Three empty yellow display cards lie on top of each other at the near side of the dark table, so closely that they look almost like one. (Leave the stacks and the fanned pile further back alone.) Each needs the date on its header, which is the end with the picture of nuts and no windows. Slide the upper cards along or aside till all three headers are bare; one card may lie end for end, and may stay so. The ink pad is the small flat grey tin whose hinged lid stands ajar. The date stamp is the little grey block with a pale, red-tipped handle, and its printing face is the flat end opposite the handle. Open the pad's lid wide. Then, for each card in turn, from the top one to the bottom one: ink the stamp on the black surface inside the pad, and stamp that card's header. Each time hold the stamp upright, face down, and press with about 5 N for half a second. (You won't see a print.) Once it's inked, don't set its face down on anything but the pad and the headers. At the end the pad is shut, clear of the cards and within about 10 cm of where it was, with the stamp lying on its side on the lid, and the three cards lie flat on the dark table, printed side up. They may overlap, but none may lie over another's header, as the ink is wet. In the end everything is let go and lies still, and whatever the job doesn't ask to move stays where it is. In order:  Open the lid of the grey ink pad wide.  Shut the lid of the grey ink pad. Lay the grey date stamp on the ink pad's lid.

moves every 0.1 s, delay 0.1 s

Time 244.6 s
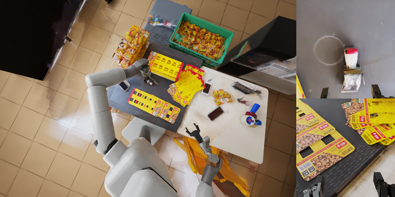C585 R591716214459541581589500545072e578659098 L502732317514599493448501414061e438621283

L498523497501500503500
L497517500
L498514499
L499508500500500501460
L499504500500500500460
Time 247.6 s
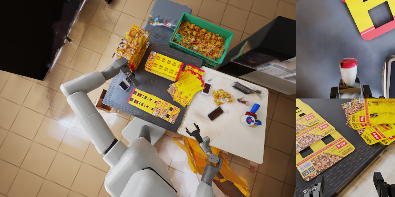C585 R591716214459541581589500545072e578659098 L461728320508599491425500434036e411618272

L480499502e488505492
L486497495
L487497492
L486498490
L485499489
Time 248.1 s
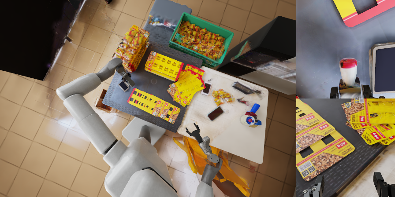C585 R591716214459541581589500545072e578659098 L453728317507599491426500433036e406619268

L483504488
L484508488
L487507491
L489506493
L491506495
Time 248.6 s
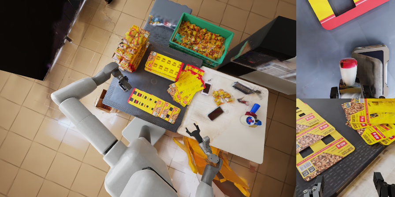C585 R591716214459541581589500545072e578659098 L446731311508599492426500433036e401620263

L490506494
L491505496
L492504497
L495502499
L495501498
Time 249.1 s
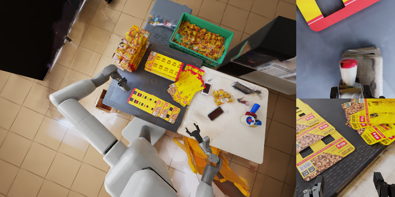C585 R591716214459541581589500545072e578659098 L443734309508599491426500433036e399620262

L494501498
L492501497
L493500498
L496500499
L498500501
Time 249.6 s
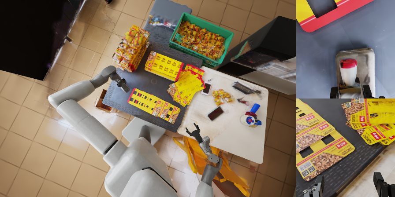C585 R591716214459541581589500545072e578659098 L441735307508599491426500433036e398620260

L498499502
L498499502
L498499502
L499499502
hold
hold
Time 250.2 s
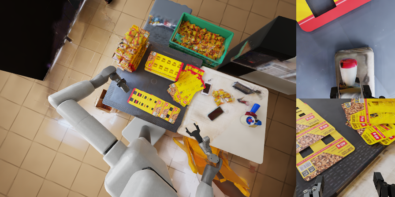C585 R591716214459541581589500545072e578659098 L441735307507599492426500433036e398620260

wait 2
L497501500
L495502499
L493505499
L492508499
L493508498
L497506499
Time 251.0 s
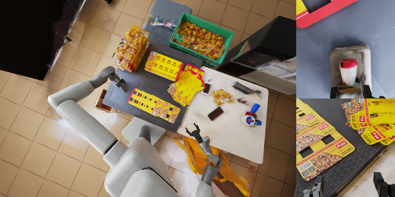C585 R591716214459541581589500545072e578659098 L438737307508599492426500433036e398620260

L500504499
L500502499
L500501499500501500517
L500502499500501500517
L500502499500501500515
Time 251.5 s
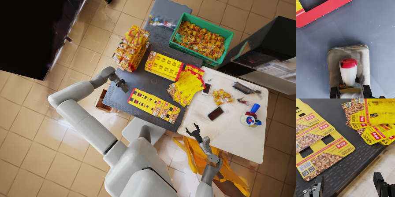C585 R591716214459541581589500545072e578659098 L438737307507599492426500433043e398620260

hold
hold
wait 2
L500496500
L500492500
L499479501
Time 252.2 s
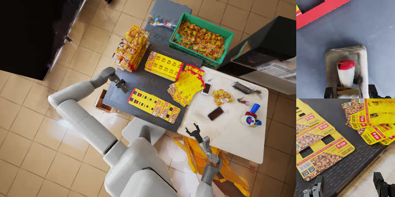C585 R591716214459541581589500545072e578659098 L437737306507599492425499434052e396620258

L498468501500499499500
L488465500499498497500
L478466498497498495500
L473476497497497495510
L477485499498498496510e492492487
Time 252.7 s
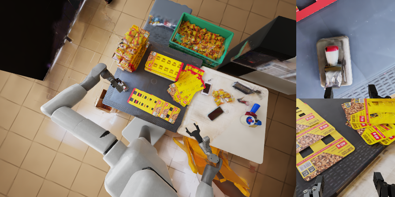C585 R591716214459541581589500545072e578659098 L429722304511599487426499433055e390620249

L481490499498498497506e496490493
L483493498
L485494498498499499500
L491495499
L492496500500498499511
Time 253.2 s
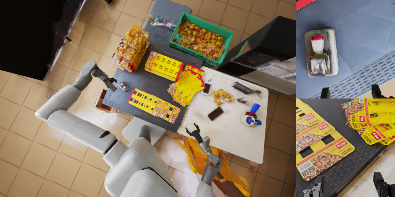C585 R591716214459541581589500545072e578659098 L422719303514598484426499432061e388617246

L493496499500499499511
L493496499499499499508e500491500
L494496500e501490502
L491497499499500500500
L494498499
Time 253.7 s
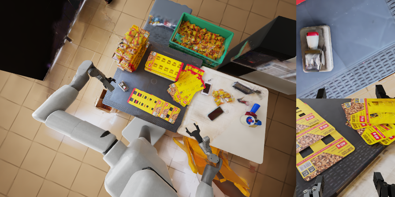C585 R591716214459541581589500545072e578659098 L419718302516597483427500432072e388616245

L497498500
hold
hold
hold
hold
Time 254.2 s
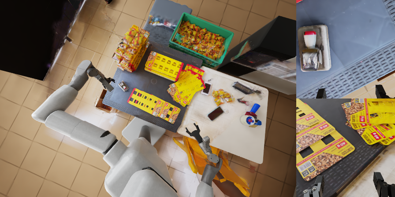C585 R591716214459541581589500545072e578659098 L418717302516597482427500432072e387615245

hold
hold
hold
hold
hold
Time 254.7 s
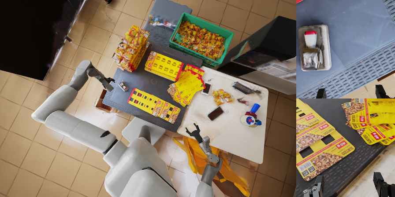C585 R591716214459541581589500545072e578659098 L418717302516597483427500431072e387615245

hold
hold
hold
hold
hold
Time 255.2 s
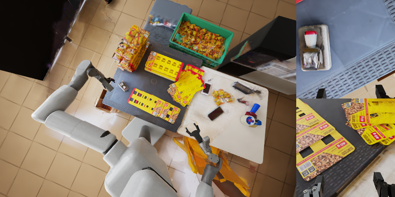C585 R591716214459541581589500545072e578659098 L418717302516597483427500431072e387615245

done
